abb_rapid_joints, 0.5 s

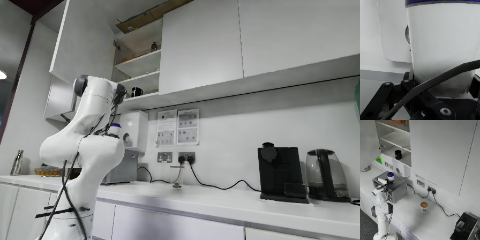R joints 38 13 18 -101 -113 127 -61, 567 546 331, 99 15 -1, 15 -99 2, 72. Camera -357 -575 130, 83 48 26, 49 -87 3
MoveAbsJ [37.7,13.0,18.0,-101.3,-113.4,127.4,-60.6], vmax, fine, tool0;
g_MoveTo 72.4;

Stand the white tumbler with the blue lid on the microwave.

MoveAbsJ [38.0,12.8,18.0,-104.6,-116.8,126.2,-55.5], vmax, fine, tool0;
g_MoveTo 32.1;
